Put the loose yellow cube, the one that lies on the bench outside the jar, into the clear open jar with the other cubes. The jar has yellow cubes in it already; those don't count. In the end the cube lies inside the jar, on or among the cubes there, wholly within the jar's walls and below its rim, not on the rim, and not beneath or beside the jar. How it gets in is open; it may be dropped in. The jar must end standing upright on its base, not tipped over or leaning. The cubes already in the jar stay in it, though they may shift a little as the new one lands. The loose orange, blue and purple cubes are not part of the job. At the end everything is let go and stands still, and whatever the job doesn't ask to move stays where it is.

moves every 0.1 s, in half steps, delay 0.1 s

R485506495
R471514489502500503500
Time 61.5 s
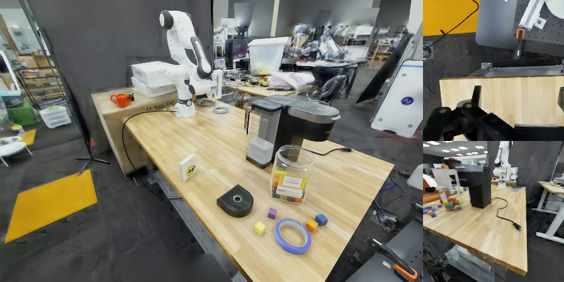C530 R669538354521597491418513445088e682466244

R443526482
R420536477504502507500
R392548470507502508500
R375556464507502508500
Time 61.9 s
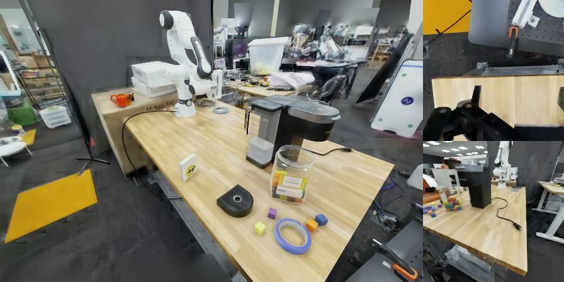C530 R662542352520598490418511444088e682466244

R365562462507502508500
R362564462507502508500
R363564463507502508500
R364566468504502507500
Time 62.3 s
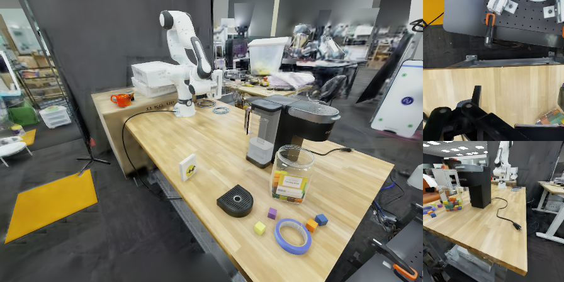C530 R640551346516598493417509444088e683465246

R363568471504502507500
R362570473503504505500
R361570476501504506492
R360572477501504506492
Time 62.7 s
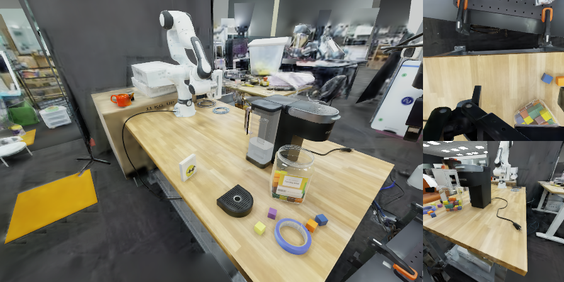C530 R623560342513599496417508444087e682462251

R359574480500504504491
R359574480499504505500
R356574482499504505494
R352574484499504505500
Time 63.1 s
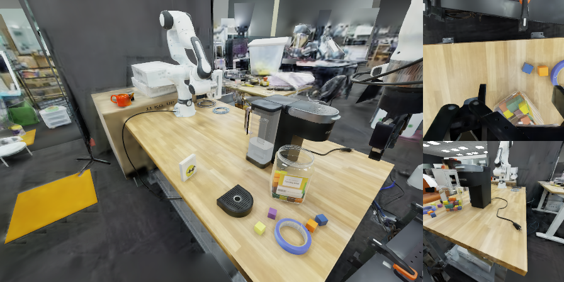C530 R604570339510599498417507445077e675457262

R350576485499504505494
R349578486497504506500
R350582488497504506494
R352586488496502505500
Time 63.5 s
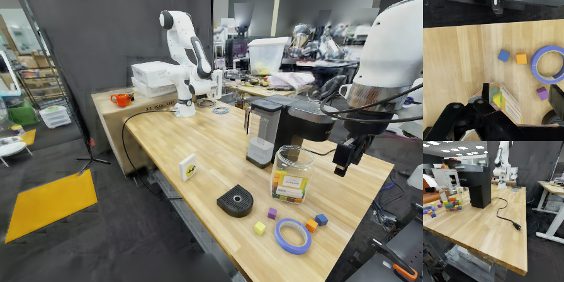C530 R582582336506600499416505445071e660453278

R355592493498502504493
R356596495498502504500
R359600496499502505494
R359604496497504506500
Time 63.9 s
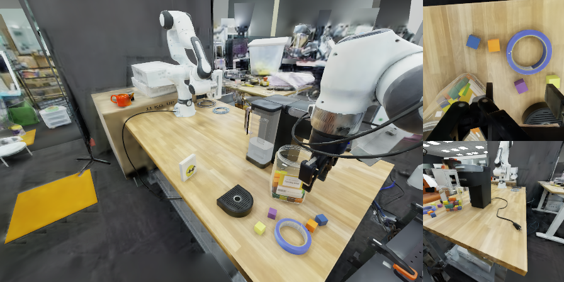C530 R563595335504600500417504445063e644456295

R369606497499504505494
R380606500499504505500
R401596504500504504495
R419586508
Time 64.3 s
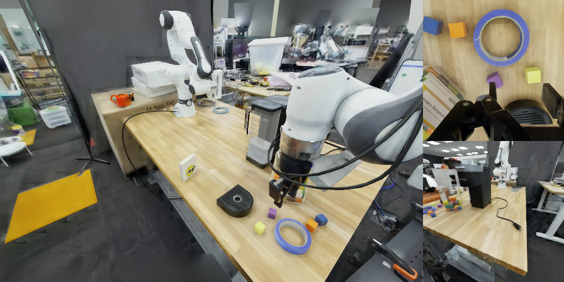C530 R549607333501600500416501445057e631462309

R441564509
R455544510
R469524511
R481510511
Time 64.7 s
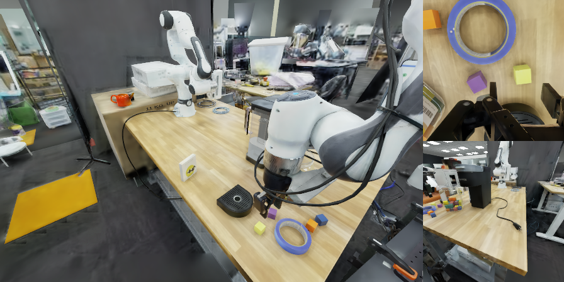C530 R540617333501600498416500446056e622470316

R487502510
R492500509
R493500508
R495500507
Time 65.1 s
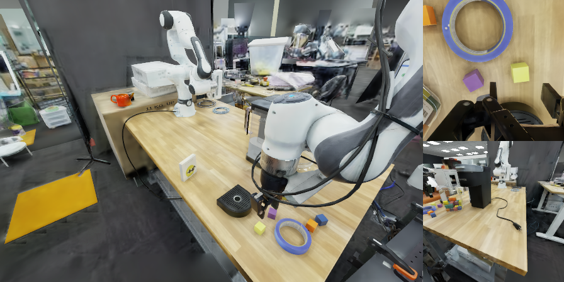C530 R540618334500600499416500446056e621471316

R494500506
R495500503
R498502501
R501502502
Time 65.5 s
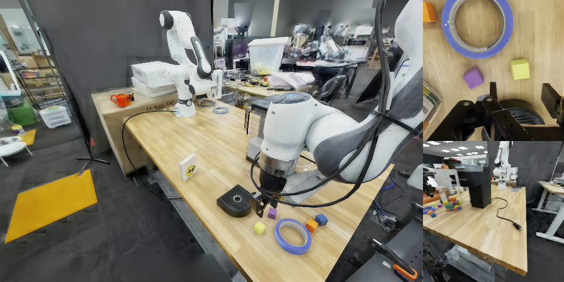C530 R539617334500600500415500447056e621471316

hold
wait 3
R492528493498492501500
R486552487498488501500
R481570483498484501500
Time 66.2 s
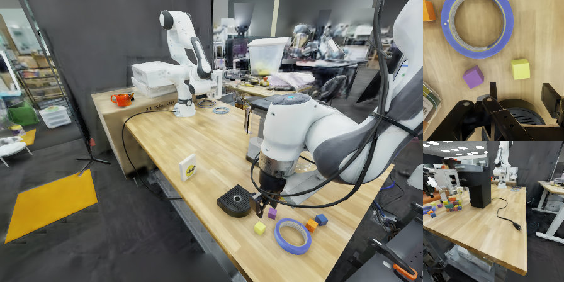C530 R539619334500600500416500446056e620472316

R482568485499486498500
R485562490499486498500
R487550498500486500500
R490540503500486500500
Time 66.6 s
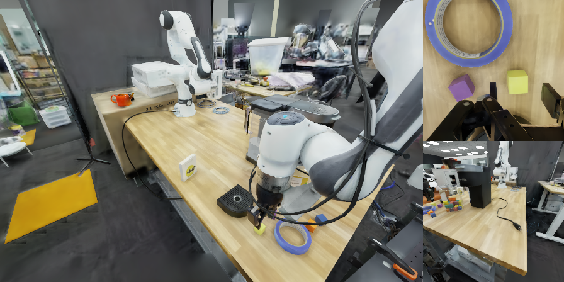C530 R537628332501600500420500440056e614477319

R493532504500486500500
R495526503500488500500
R495522503500488500500
R497516502498490501500
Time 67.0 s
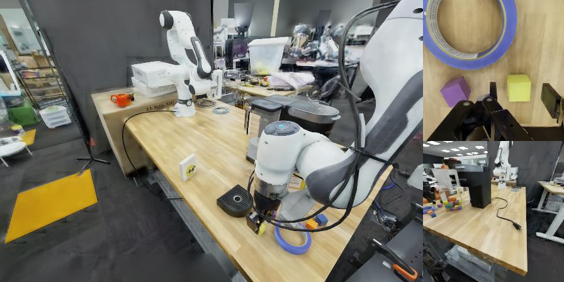C530 R537634332501600500422501437056e611481320

R497516502498492501500
R497516502500494500500
R497516502
R497512502
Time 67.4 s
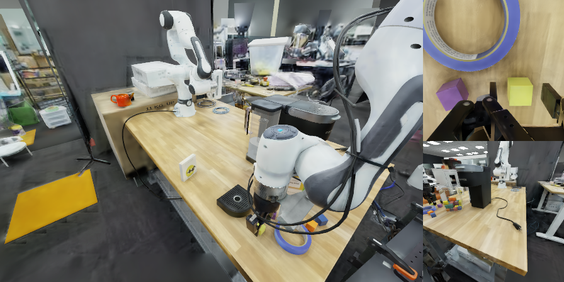C530 R536636332501600500424500435056e610483321

R497506502
R498502501
hold
R498498501501496502460
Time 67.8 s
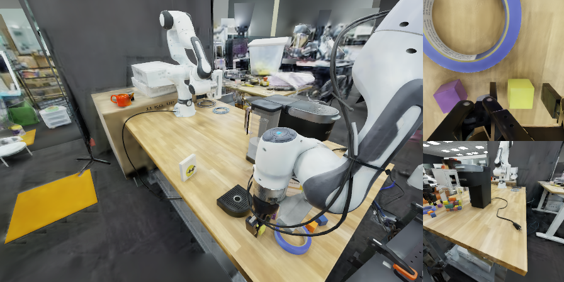C530 R536637332501600500424501435056e609484321

R498500501501496502460
R500500500500496500460
R502500499500498500460
R502500499498498501466
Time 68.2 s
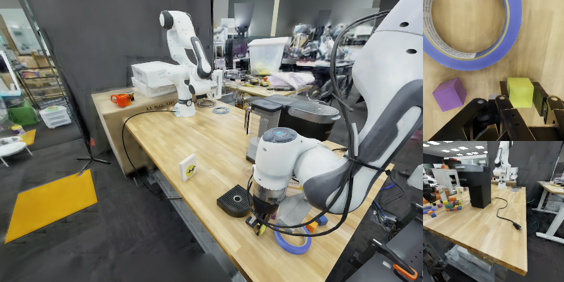C530 R536637332500600500425500434030e609484321

R503500501498500501474
R503500501498500501474
R503500501500500500474
hold
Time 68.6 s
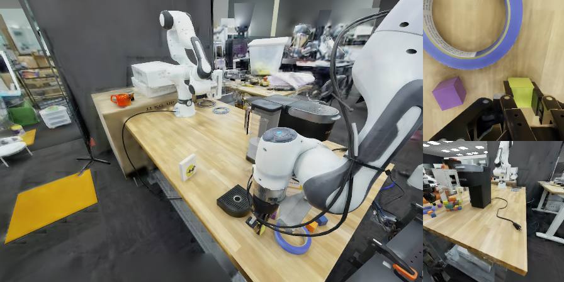C530 R536637332500600500425500434025e609484321

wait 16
R500486500
R499472503
R495448507
R490424515
R488394523
R490372531
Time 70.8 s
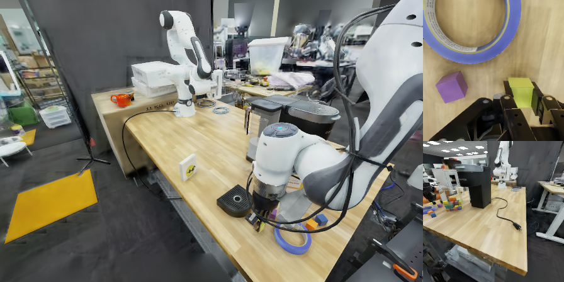C530 R535633333499600500425499434025e611481320

R494362538499512498490
R500358544499524498490
R507362549500538496490
R511368551500546496490
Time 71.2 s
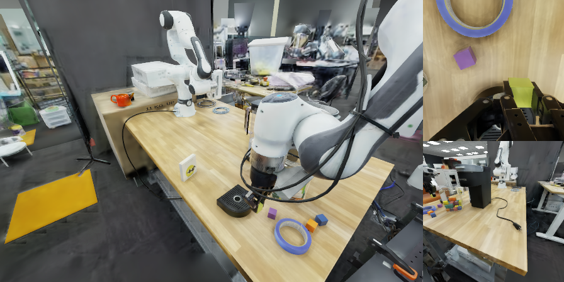C530 R533616339498600500420499440025e619473318

R518374554500552496490
R521376557501556497490
R533384564501558497490
R543388570501560497490
